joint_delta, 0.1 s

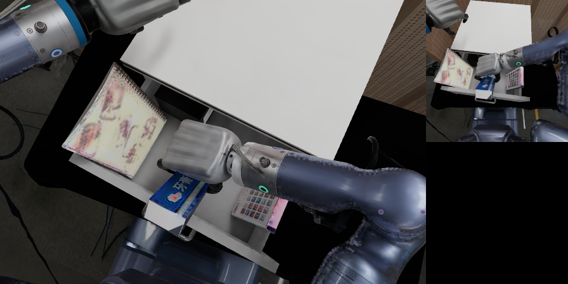R joints -37 57 94 -60 -93 103 88, 311 6 542, -45 -3 -89, 14 98 -11, 51, tips -9 95 121, -21 136 143, -21 85 84, -35 80 71, -51 87 61. L joints -96 -20 -18 -73 14 -25 52, 523 144 649, 39 13 -91, 75 -63 22, 60, tips -17 95 123, -9 142 139, 6 84 83, 22 84 71, 39 90 64. Camera 267 -44 1050, 22 8 -97, 35 -94 0

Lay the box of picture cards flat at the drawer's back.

R552456461443495484473481 L500500500500500500500496t500500500i500500500
